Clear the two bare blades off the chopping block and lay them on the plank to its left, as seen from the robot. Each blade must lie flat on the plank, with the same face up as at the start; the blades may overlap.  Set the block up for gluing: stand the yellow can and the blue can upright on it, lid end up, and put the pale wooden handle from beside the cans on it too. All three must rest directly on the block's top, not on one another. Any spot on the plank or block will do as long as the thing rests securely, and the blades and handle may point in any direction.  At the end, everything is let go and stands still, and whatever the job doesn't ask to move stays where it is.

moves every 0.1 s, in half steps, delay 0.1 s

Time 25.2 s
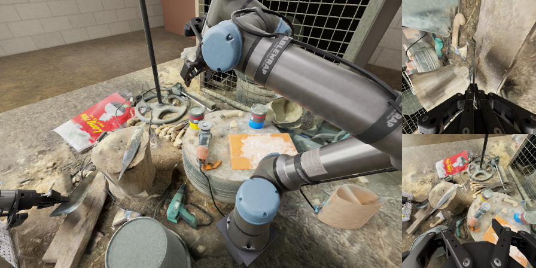C541 R492577406471588538580501560088 L346693360557572540425566489005

L506518495
L505516496
L505516496
L506514495500498500495
L506514495
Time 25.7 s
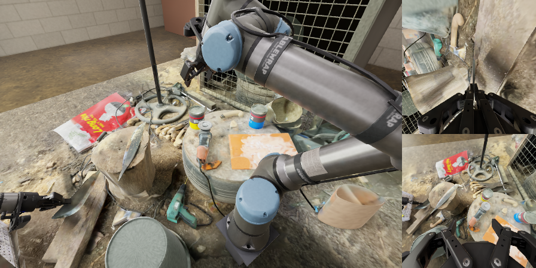C541 R492577406471588538580501560088 L347696359557572540425566489005

L505512496
L503512498
L503510498502500499495
L503510498
L503508498
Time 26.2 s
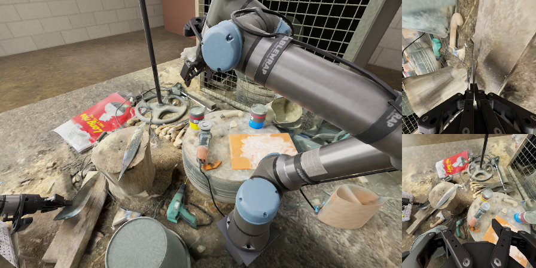C541 R492577406471588538580501560088 L348698359557571541426566489005

L503508498
L503508498
L503510498501500502495
L503510498
L503508498
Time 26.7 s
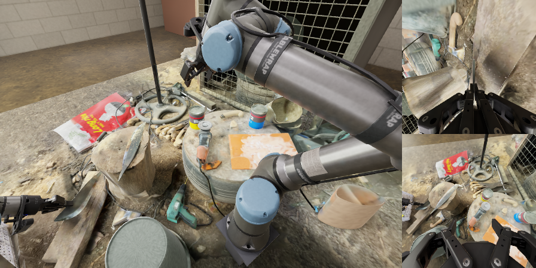C541 R492577406471588538580501560088 L348699358556571541425565489005

L503508498
L503508498
L503510498
L503508498
L503508498
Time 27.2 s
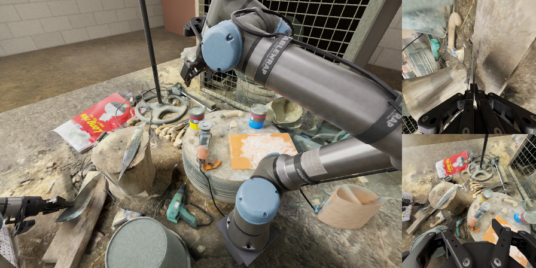C541 R492577406471588538580501560088 L349700358556572542425565489005

L502506499
L502504499
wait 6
L500502500500496500495
L500504500
L500506500502496499495
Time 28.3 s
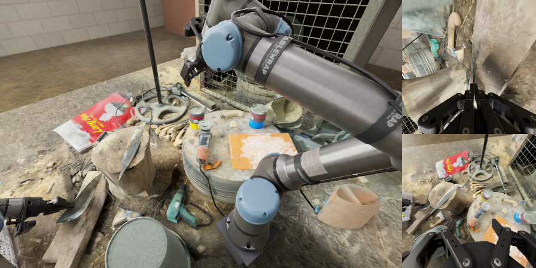C541 R492577406471588538580501560088 L349701358556571542425565488005

L500506500503498500495
L500506500
L500504500501498502495
L500504500502496499495
L500504500
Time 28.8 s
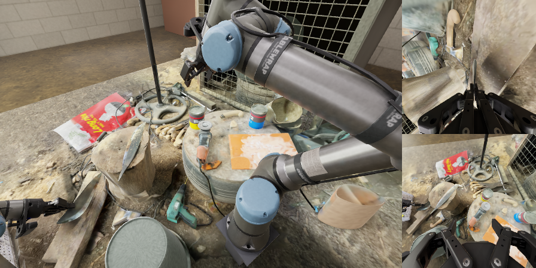C541 R492577406471588538580501560088 L349702358555571545425565488005

L500504500
L500504500501498502495
L500506500503496500495
L500504500
L500504500
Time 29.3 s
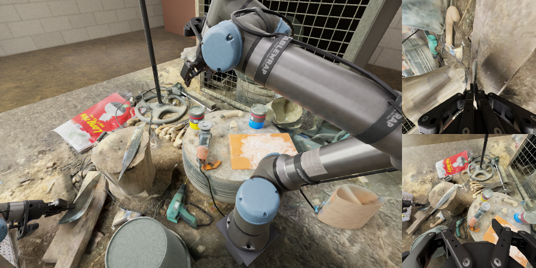C541 R492577406471588538580501560088 L349703358554570547426566487005

L500504500
L500504500
L500506500
L500506500
L500504500
